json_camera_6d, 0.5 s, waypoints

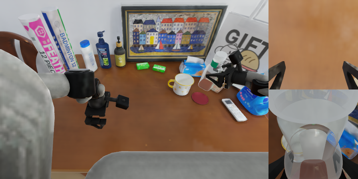R 364 -78 620, -57 -27 77, 75 -55 36, 62. L -129 106 523, -1 70 72, 0 72 -70, 89. Base. Camera 566, 0 -69 -72
{"right": {"position": [0.364, -0.078, 0.620], "rotation": [-0.327, -0.787, -0.523, 0.751, -0.552, 0.363], "gripper": 0.062}, "left": {"position": [-0.129, 0.106, 0.523], "rotation": [1.000, 0.006, 0.012, 0.004, 0.715, -0.699], "gripper": 0.089}, "base": [0.000, 0.000, 0.000]}

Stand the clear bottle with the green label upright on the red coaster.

{"right": {"position": [0.366, -0.039, 0.648], "rotation": [-0.257, -0.845, -0.468, 0.773, -0.471, 0.425], "gripper": 0.021}, "left": {"position": [-0.129, 0.106, 0.523], "rotation": [1.000, 0.006, 0.013, 0.005, 0.715, -0.699], "gripper": 0.089}, "base": [0.000, 0.000, 0.000]}
